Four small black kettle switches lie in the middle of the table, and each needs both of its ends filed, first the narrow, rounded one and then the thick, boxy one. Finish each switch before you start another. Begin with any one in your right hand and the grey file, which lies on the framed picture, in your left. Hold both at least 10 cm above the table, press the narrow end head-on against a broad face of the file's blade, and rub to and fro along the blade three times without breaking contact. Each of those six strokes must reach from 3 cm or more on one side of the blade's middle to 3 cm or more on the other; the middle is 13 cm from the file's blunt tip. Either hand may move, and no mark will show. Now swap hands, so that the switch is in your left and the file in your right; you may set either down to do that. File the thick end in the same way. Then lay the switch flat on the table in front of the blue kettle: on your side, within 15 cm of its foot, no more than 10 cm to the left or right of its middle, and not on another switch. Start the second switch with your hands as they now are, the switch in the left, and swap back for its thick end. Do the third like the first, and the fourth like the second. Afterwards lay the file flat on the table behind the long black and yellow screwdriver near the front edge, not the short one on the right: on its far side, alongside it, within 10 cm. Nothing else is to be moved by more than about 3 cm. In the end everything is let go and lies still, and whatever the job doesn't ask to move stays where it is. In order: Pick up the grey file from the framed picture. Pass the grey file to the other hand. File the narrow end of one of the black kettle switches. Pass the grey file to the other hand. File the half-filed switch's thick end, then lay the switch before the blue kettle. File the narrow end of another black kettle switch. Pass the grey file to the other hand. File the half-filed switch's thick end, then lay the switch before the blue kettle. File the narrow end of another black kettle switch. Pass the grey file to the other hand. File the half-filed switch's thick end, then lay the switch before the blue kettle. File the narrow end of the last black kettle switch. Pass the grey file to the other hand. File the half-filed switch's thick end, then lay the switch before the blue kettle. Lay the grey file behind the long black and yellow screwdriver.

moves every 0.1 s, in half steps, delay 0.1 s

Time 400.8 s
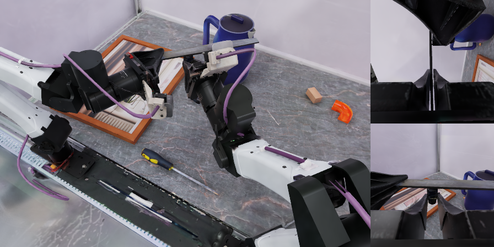C551 R498604387465474590593506537019 L484601387582499558500600501005

R578494521504520507490 L504500495
R583494522504524507490 L504498495
R595492523506528506490
R598492521506532506490 L497498502
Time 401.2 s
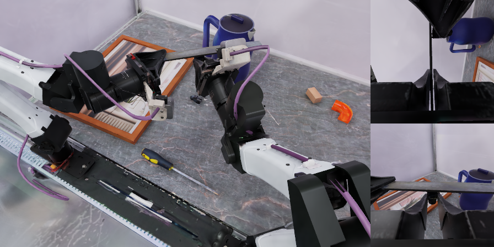C551 R505604389469475591594507534019 L485601386583500555499600501005

R592492518506530506490 L495498503
R598492516507534501490 L493498504
R604494515508536493490 L493498504
R589494512509534483490 L493498504
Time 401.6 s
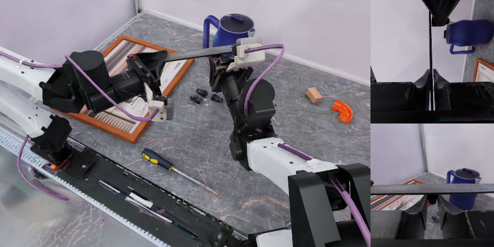C551 R515604392477474594597506525019 L486601386584500554500600502005

R568494508511532474490 L494498506
R510494497510514476490 L492498507
R470496491508502482490 L494498506
R441496485508492489490 L494498506
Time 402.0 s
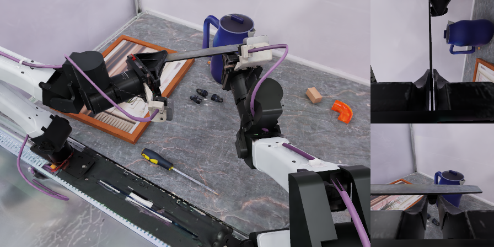C551 R521603393483474595599497516019 L486601386584500554500600502005

R418496479505482493490 L495498507
R419496478506480494490 L498498505
R414498472505474497490
R406496467505472497490 L506498494
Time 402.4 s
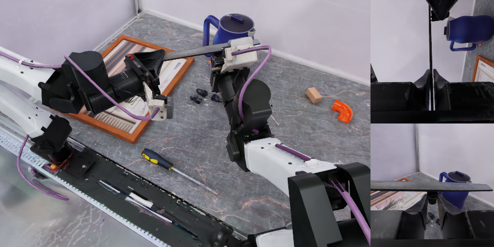C551 R513604392480474594598494520019 L484601387582500557500600501005

R412496469505472497490 L506500494
R403496462504468503490 L506500494
R403494458504464507490 L508500493
R418494463504468507490 L506500494
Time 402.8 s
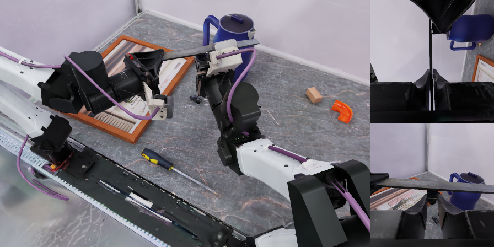C551 R503604389472474592596495528019 L484601387582500558500600501005

R434494468500470516490 L507498496
R451494474496472525490 L505500497
R484494488497482524490 L505498497
R512494500498492522490 L505498497
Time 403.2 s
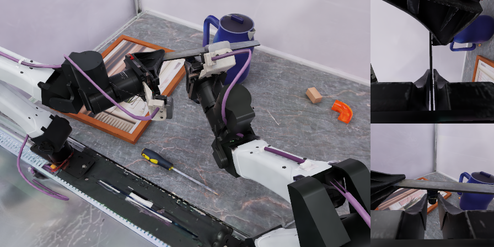C551 R498604387468474591594501534019 L485601387582500557499600501005

R543492511502502515490 L505498497
R567492518503510510490 L503498496
R570492519504514507490
R581492519506522506490
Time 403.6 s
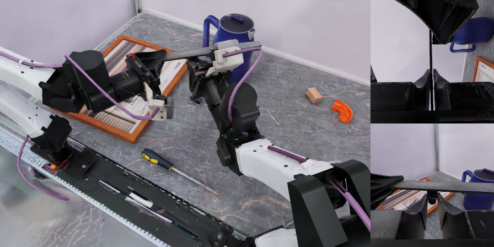C551 R501604388467475591593507535019 L485601386583500555499600502005

R578492516505522504490 L495498503
R579492515506524503490 L495498503
R571492513506524503490 L495498503
R560492510505522502490 L495498503
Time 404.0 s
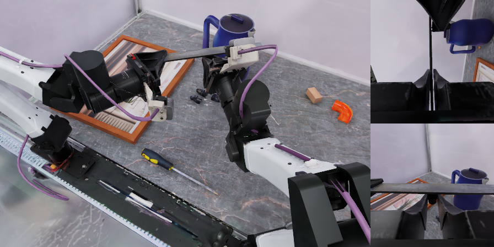C551 R510604391473475593595507529019 L486601386584500554499600502005

R557492507506522499490 L495498503
R558494509505522497490 L496500505
R557494507507522496490 L496500505
R551494506507520496490 L496498505
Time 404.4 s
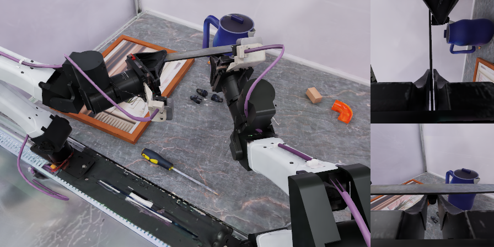C551 R515604392477474594597506525019 L486601386584500555499600502005

R549494505506520494490 L496498505
R549496505506520494490 L496500505
R547496506506520494490 L497500504
R544496505506518494490
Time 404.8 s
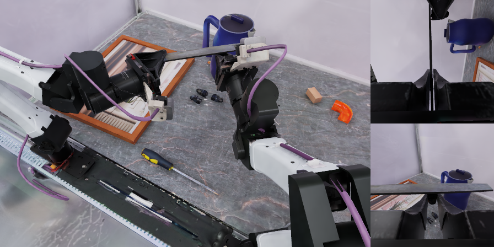C551 R518603393480474594598503521019 L485601386583499555500600502005

R539498504505516497490
R534498504503514498490
R530498501504514500490
R529500502504514500490
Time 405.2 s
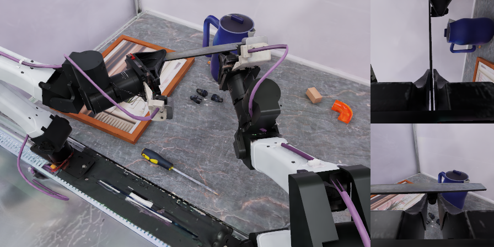C551 R519603393481473595598501520019 L485601386583499556500600502005

R529500502504514500490
R529500502503512501490
R524500503503510501490
R516502500501508502490
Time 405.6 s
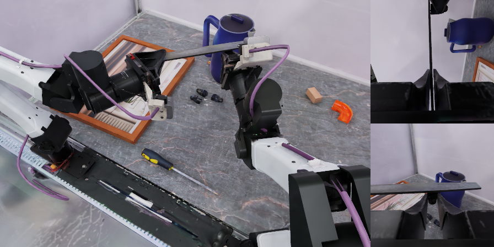C551 R522602393484472595599500516019 L485601386583499556500600501005

R504506500
R500508500
R496508500
R493508499
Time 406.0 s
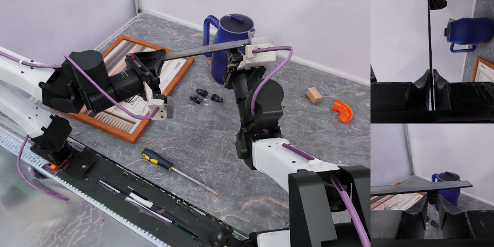C551 R524602393488471595599501513019 L485601386583499556500600501005

R491506500
R491508500
R491506500
R491506500
R494506501
R496506500
R496506500
R496504500
R496504500
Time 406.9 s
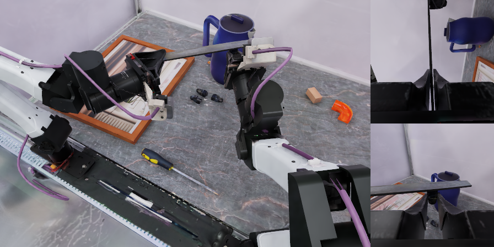C551 R524602393489471595599501512019 L485601386583499556500600501005

R496504500
R496504500
R496504500
R496502500
R496524500495498498490 L500480500
R497546502489498497490 L502460499
R497576502478496494490 L500444500
R495596503470496491490 L497428502499500494495
R495600503469496490490 L495426503498500488495
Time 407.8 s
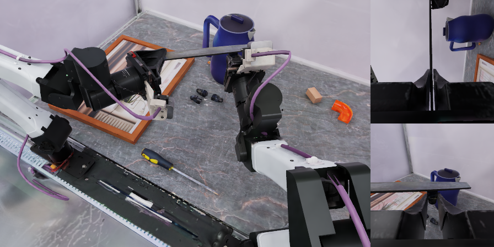C551 R524606393489473596599501512019 L485600386583504556493600503005

R492608507458494482490 L474428523496498480495
R491614512449494474490 L452432545495494475495
R490602510451494474490 L450434546493494472495
R486592512451490474490 L440432554494494469495
